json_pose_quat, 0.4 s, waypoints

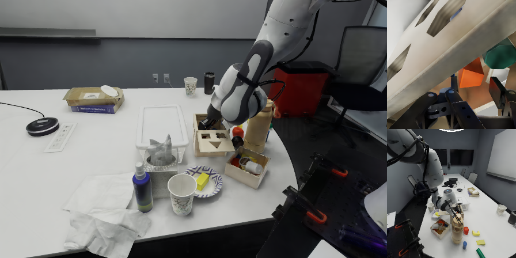R 641 -72 82, 39 1 -92, -3 100 0, 45. Camera 160 535 605, 56 -62 -56, -72 -69 4
{"arm": {"position": [0.641, -0.072, 0.082], "rotation": [0.199, -0.016, 0.980, 0.004], "gripper": 0.045}}

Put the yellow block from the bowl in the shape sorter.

{"arm": {"position": [0.615, -0.070, 0.179], "rotation": [0.126, -0.013, 0.992, 0.004]}}
